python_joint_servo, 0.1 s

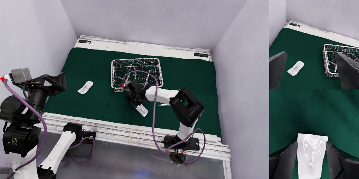R joints 49 103 60 -25 -1 1, 235 -29 21, 24 30 -92, 76 -65 -1, 49. L joints -6 26 72 -44 -11 -13, 157 310 433, 100 7 3, 6 -97 23, 86. Camera -159 -41 932, 48 3 -88, 6 -100 0
right.servo_j([0.861, 1.791, 1.049, -0.431, -0.012, 0.009])
right.gripper.move(0.049)
left.servo_j([-0.109, 0.462, 1.257, -0.767, -0.183, -0.232])
left.gripper.move(0.086)

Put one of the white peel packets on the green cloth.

right.servo_j([0.859, 1.788, 1.048, -0.425, -0.006, 0.011])
right.gripper.move(0.044)
